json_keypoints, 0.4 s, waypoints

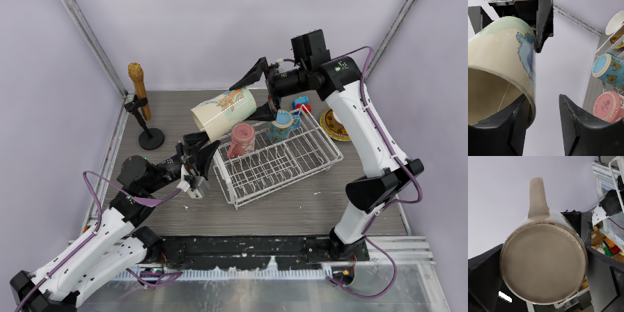R 294 6 411, 7 92 -40, -39 -34 -85, 79. L 221 78 355, 41 -89 18, -33 -33 -89, 34. Camera -113 16 856, 49 2 -87, -1 -100 -2
{"right": {"points": [285.6, -103.5, 459.0, 313.2, 23.2, 453.7, 274.2, -10.6, 369.1]}, "left": {"points": [171.8, 185.1, 333.5, 212.6, 69.1, 331.3, 230.2, 86.8, 378.8]}}

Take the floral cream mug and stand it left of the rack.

{"right": {"points": [285.6, -103.5, 459.1, 309.2, 19.9, 445.7, 277.8, -7.2, 377.6]}, "left": {"points": [169.2, 184.8, 342.0, 209.8, 68.8, 344.7, 225.4, 87.6, 392.2]}}
